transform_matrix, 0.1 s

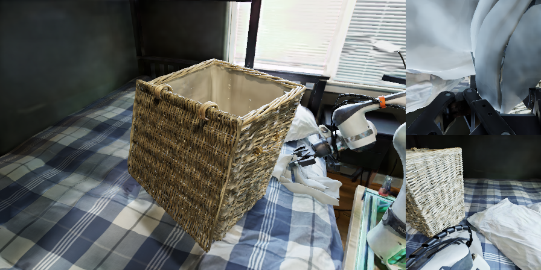R 381 -236 92, 70 48 -52, -49 86 14, 48. Camera 229 665 734, 49 -70 -52, -82 -58 1
matrix: -0.519 -0.488 0.702 0.381 -0.157 0.862 0.482 -0.236 -0.840 0.139 -0.524 0.092; gripper: 0.048

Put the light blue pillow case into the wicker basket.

matrix: -0.520 -0.486 0.703 0.381 -0.155 0.862 0.482 -0.236 -0.840 0.141 -0.523 0.092; gripper: 0.007
